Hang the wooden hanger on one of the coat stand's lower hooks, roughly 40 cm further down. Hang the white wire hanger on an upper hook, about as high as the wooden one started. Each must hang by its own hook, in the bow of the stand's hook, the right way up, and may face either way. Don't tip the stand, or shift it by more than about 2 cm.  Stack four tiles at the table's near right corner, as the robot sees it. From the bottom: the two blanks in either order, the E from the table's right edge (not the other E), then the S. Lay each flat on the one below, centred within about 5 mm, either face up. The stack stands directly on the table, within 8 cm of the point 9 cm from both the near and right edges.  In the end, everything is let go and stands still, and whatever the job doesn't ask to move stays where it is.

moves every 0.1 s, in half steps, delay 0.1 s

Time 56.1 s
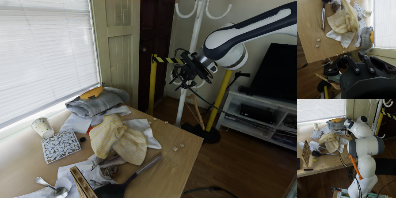C532 R532581417447583516434448554041e639491322

R473566527508476483500
R472572534506476484500
R472576537506474484500
R471584541505472483500
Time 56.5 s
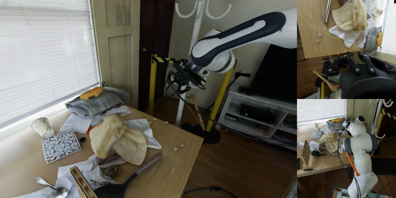C532 R529592420455588513424454546041e628495325

R474570535504476487500
R471574536504476487500
R468578536504474487500
R468584539503472484500
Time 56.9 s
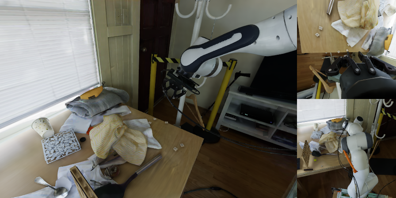C532 R527603424463592511416462538041e618502329

R472570534502476489500
R474574538504476487500
R472578540503474484500
R473584543502470483500
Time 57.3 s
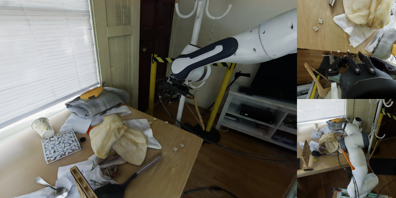C532 R524614429470595509410469530041e609510334

R474570538502474486500
R472576540502474486500
R471580541502474486500
R470586543502472483500
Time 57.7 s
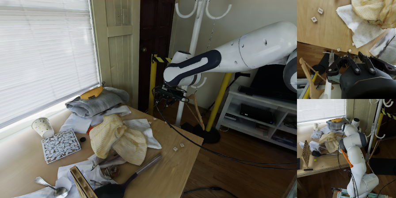C532 R522625433479597508405478521041e602519338

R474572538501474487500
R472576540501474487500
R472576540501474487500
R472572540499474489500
